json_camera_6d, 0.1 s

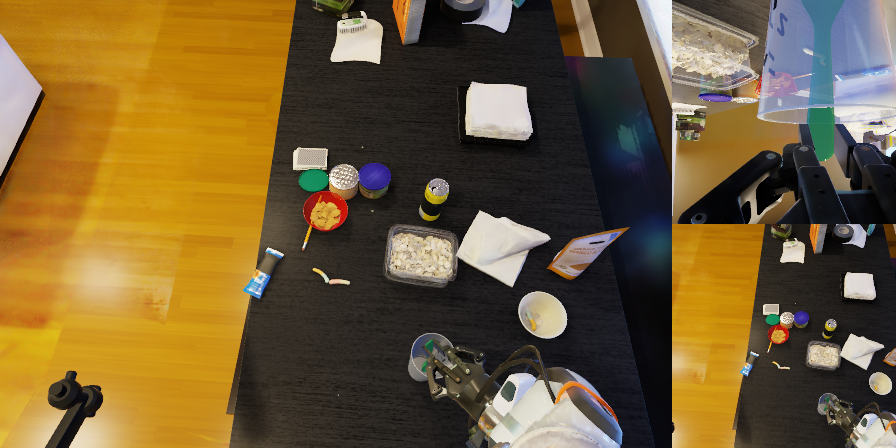R 199 258 932, -50 -43 75, -83 50 -25, 21. Camera 1137, 0 -45 -89
{"arm": {"position": [0.199, 0.258, 0.932], "rotation": [0.269, 0.747, 0.608, -0.826, 0.503, -0.254], "gripper": 0.021}}

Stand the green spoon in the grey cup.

{"arm": {"position": [0.196, 0.263, 0.942], "rotation": [0.276, 0.753, 0.598, -0.820, 0.509, -0.262], "gripper": 0.000}}
